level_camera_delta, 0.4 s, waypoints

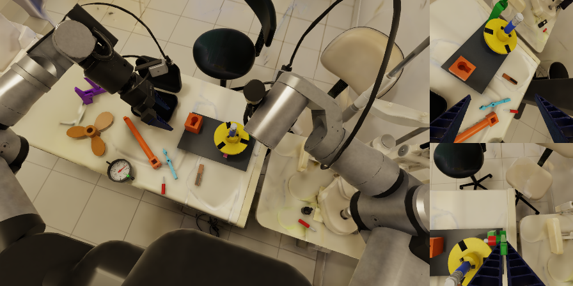R 158 584 294, 18 86 48, 94 -1 -34, 8. L -135 574 283, 62 75 -23, 24 -46 -86, 103. Camera 786, 0 94 33, 100 0 0

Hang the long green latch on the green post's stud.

R494500503500500500492 L500500500500500500501
